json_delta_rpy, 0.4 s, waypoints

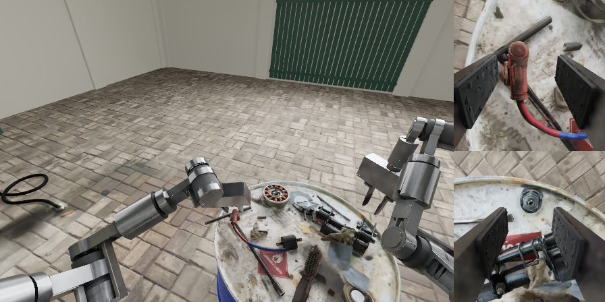R 575 -517 104, 2 0 -100, -90 -43 -2, 37. L 584 -32 85, 36 -31 -88, -18 -95 26, 47. Base. Camera 55 -2 688, 83 -1 -55, -1 -100 0

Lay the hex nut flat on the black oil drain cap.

{"right": {"position": {"x": 0.0, "y": -1.1, "z": 19.9}, "rotation": {"roll": -1.0, "pitch": -4.0, "yaw": -0.3}, "grip": 0.64}, "left": {"position": {"x": 0.0, "y": 0.0, "z": -0.1}, "rotation": {"roll": 0.1, "pitch": 0.0, "yaw": 0.0}, "grip": 0.49}}
